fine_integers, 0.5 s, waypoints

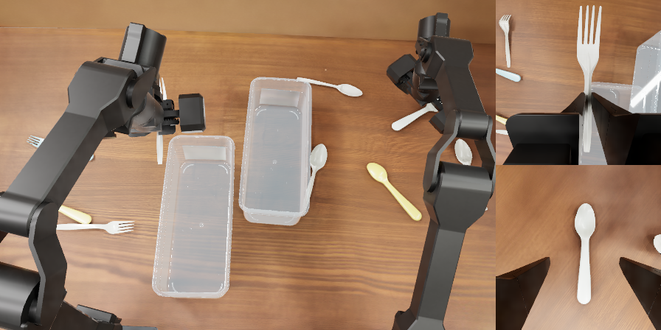R 535 -370 49, 21 -31 -93, -84 -54 -1, 86. L 377 185 181, 37 0 -93, 10 -99 4, 6. Camera -6 10 808, 44 1 -90, 4 -100 1
53473,-37004,4861,25641,-13988,5098,8600,37730,18513,18116,30621,1697,5908,593

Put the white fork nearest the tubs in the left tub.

53533,-37158,4218,25436,-14105,4974,8600,30351,12359,12128,31021,1602,3523,0
